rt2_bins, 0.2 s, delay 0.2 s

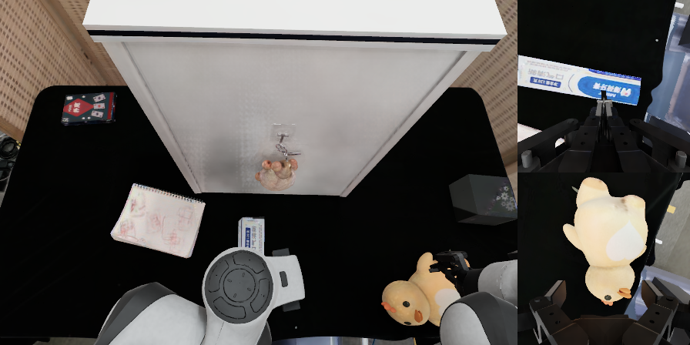R 381 -381 160, 1 0 -100, -92 -38 -1, 85. L 361 10 147, 1 1 -100, -97 -25 -1, 2. Camera 351 -9 800, 37 2 -93, 8 -100 1

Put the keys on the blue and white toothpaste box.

0 128 128 128 128 128 128 1 126 125 125 128 128 119 254
